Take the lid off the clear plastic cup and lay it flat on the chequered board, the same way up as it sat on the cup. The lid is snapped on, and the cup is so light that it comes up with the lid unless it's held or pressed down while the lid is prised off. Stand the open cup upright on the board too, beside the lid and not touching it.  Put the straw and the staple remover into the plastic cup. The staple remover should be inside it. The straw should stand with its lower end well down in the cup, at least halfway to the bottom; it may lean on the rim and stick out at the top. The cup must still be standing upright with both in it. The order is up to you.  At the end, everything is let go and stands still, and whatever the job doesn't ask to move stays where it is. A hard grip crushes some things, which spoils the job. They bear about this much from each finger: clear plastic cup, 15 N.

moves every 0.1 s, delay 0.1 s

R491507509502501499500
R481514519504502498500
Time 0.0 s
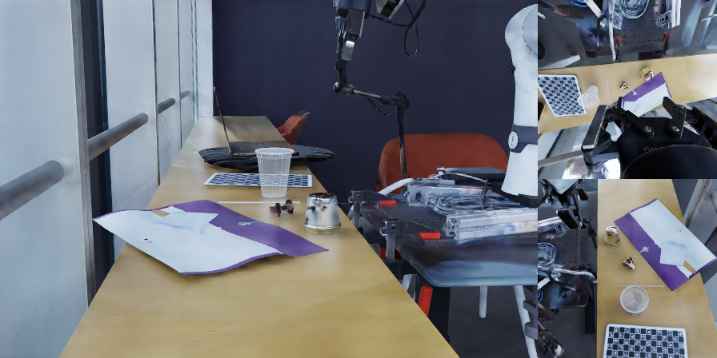C511 R538496564481596479502479402087e661397552

R472521528507502497500
R466526535508503495500
R462528539509503494500
R460528540510503494500
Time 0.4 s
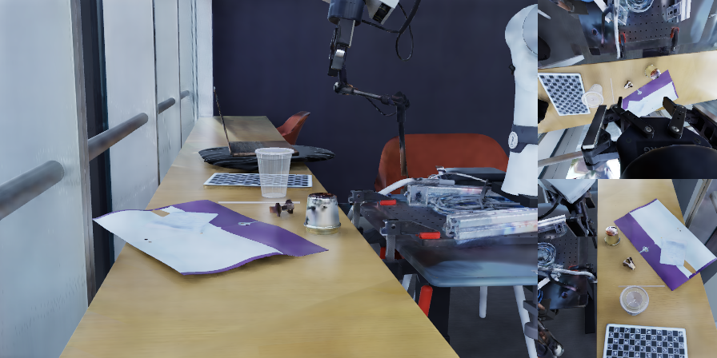C511 R532501569482597483500483401087e653395552

R468521533508502495500
R469520532508502496500
R468520534508503496500
R465521537509503496500
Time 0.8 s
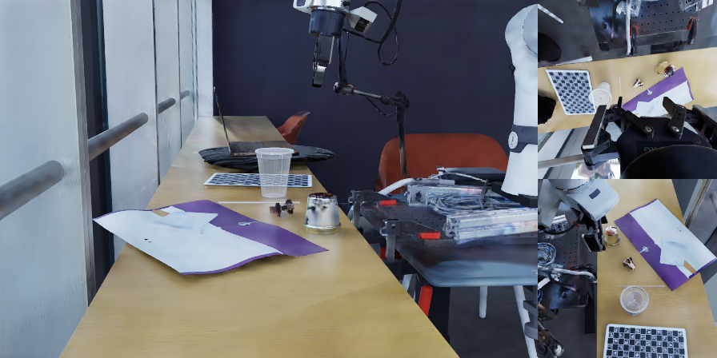C511 R524508577486598490497490401087e637394552

R471517531507503496500
R470519531507503496500
R468521533508503496500
R465523537509504496500
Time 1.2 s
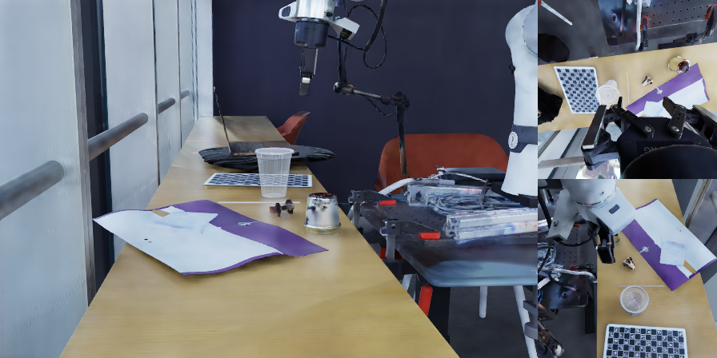C511 R517514584489599496495495400087e625395552

R471518531508503497500
R469520532508503497500
R467520533508503496500
R464522537509504496500
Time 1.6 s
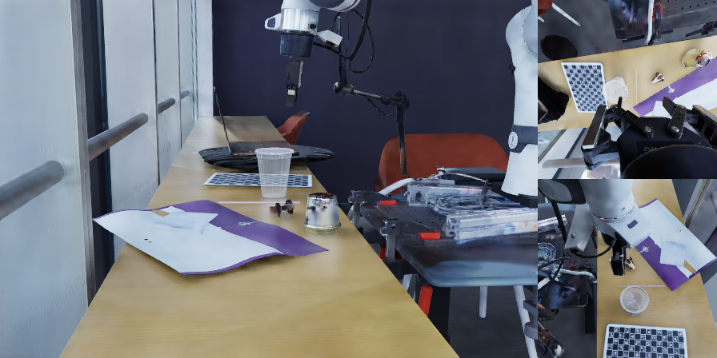C511 R510520591492600502493502400087e613398552

R470518531508503497500
R469520532508503497500
R467521533508503497500
R464522537509504496500
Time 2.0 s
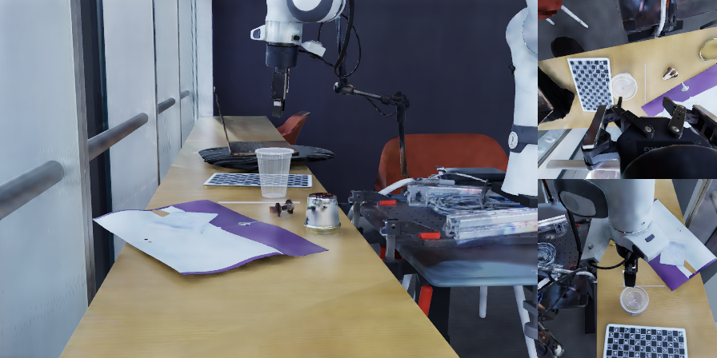C511 R503526598495600508491508401087e602403552

R470517531508503497500
R469520532508503496500
R469520531508503496500
R469519532508504496500
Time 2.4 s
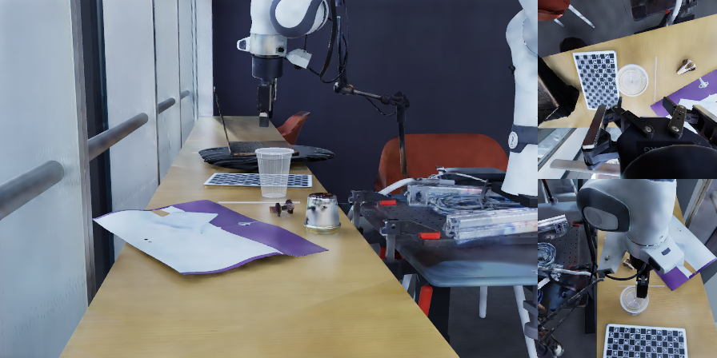C511 R495531605497599514490514402087e592409553

R473517530507504496500
R478518524507503496500
R484517520507503496500
R488515516506503496500
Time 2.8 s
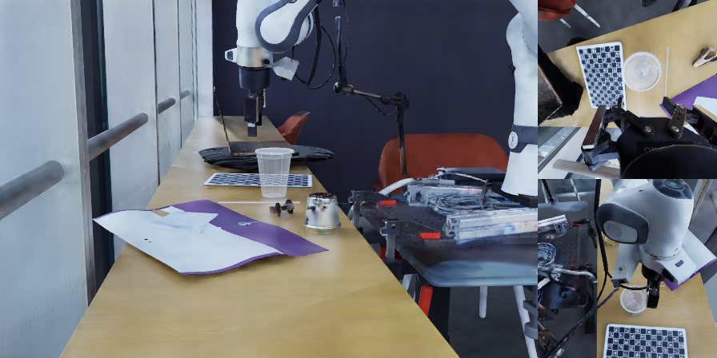C511 R489537611500598520488519403087e584416554

R490512513505503497500
R491509511505502497500
R493507510505502497500
R493506509505502497500
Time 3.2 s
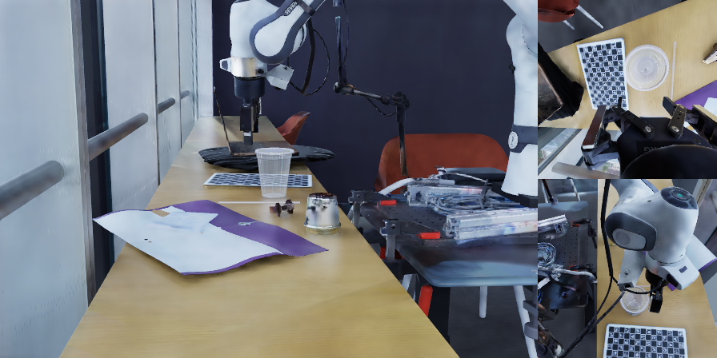C511 R487542614502597523487523403087e579421554

R494506509504502498500
R494506508504502498500
R495503507504502498500
R495501507504502498500
